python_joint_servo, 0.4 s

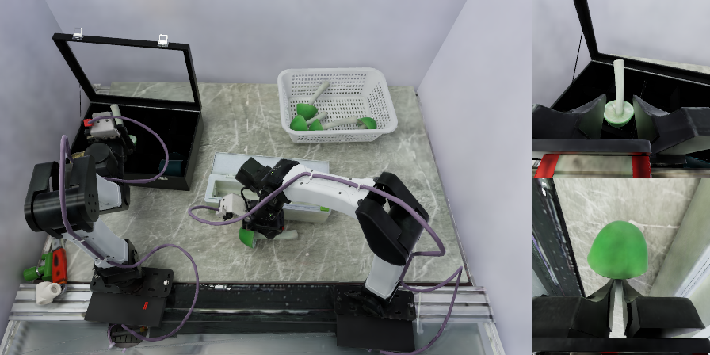R joints 57 102 69 -51 -17 -37, 141 -28 64, -20 25 -95, 98 12 -17, 9. L joints 17 92 17 73 -1 0, 378 424 137, 95 31 -3, 31 -95 0, 44. Camera -191 -28 939, 50 2 -87, 8 -100 2
right.servo_j([1.003, 1.781, 1.196, -0.882, -0.303, -0.649])
right.gripper.move(0.009)
left.servo_j([0.299, 1.599, 0.305, 1.270, -0.016, 0.000])
left.gripper.move(0.044)

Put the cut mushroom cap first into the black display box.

right.servo_j([1.001, 1.835, 1.177, -0.816, -0.301, -0.651])
right.gripper.move(0.004)
left.servo_j([0.300, 1.423, 0.277, 1.122, -0.016, -0.003])
